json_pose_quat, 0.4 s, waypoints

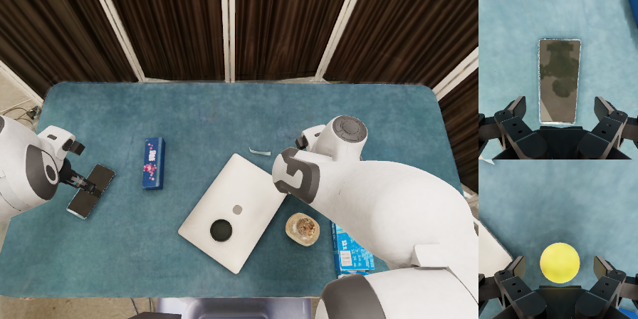R 510 -218 35, 0 0 -100, 39 -92 0, 85. L 432 446 89, 0 0 -100, -34 -94 0, 85. Camera 228 -14 878, 36 2 -93, 7 -100 1
{"right": {"position": [0.510, -0.218, 0.035], "rotation": [0.002, -0.980, -0.197, -0.001], "gripper": 0.085}, "left": {"position": [0.432, 0.446, 0.089], "rotation": [0.001, 0.985, -0.173, -0.001], "gripper": 0.085}}

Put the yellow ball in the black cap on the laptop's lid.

{"right": {"gripper": 0.081}, "left": {"position": [0.433, 0.446, 0.088], "rotation": [0.001, 0.985, -0.173, 0.000]}}
